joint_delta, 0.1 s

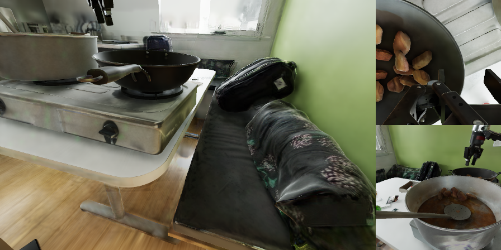R joints -5 -2 13 -124 6 133 10, 570 93 321, 16 9 -98, 10 99 10, 57. Camera 259 -478 287, 71 50 -50, 60 -80 5

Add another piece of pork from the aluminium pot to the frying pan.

R512482520517466441623503
